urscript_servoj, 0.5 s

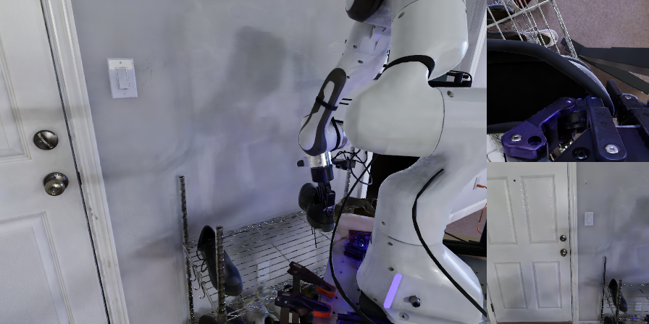R joints -80 34 16 -131 -33 144 -63, 175 -394 -29, -26 15 -95, -44 86 25, 14. Camera 86 527 471, 39 -86 -34, -91 -41 0
servoj([-1.4042, 0.5995, 0.2778, -2.2882, -0.5809, 2.5212, -1.0996])
rq_move(215)

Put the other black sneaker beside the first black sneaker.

servoj([-1.3291, 0.6278, 0.3513, -2.2708, -0.3835, 2.5217, -0.7767])
rq_move(255)
